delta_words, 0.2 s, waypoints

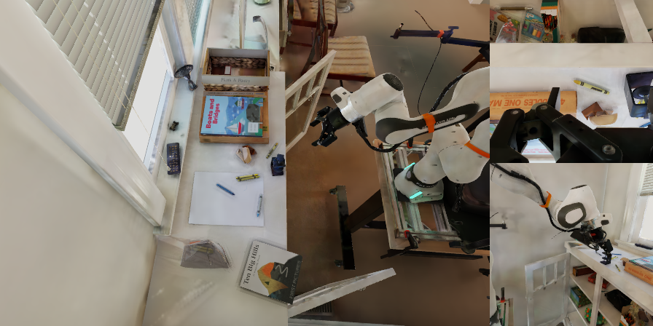R 268 908 590, -52 85 0, -4 -3 -100, 88. Camera 1024, 0 89 46, 100 -1 0

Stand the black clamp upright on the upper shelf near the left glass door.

R left 41 down 1 near 58 tipaway 1 ccw 4 tipleft 14
